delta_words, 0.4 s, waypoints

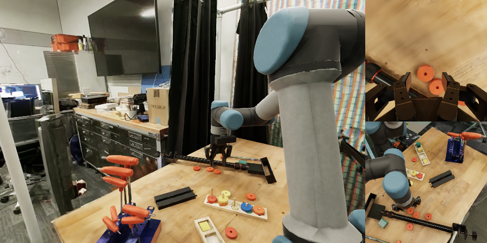R 164 409 793, 0 100 0, -97 0 -25, 51. Camera 465, 0 24 97, 100 2 0

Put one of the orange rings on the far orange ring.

R right 3 down 34 open 1
